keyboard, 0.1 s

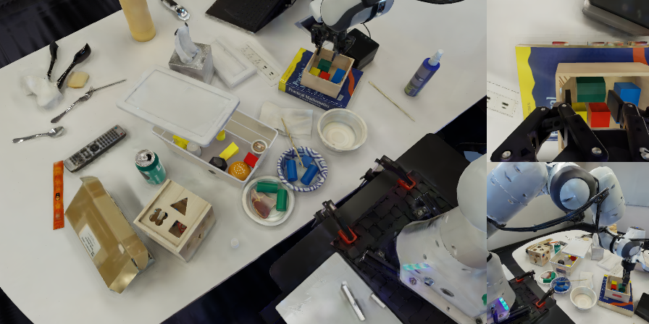R 277 784 795, 0 100 2, 88 1 -48, 48. Camera 896, 0 89 45, 100 0 0

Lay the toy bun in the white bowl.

> a10 r4 s12 e2
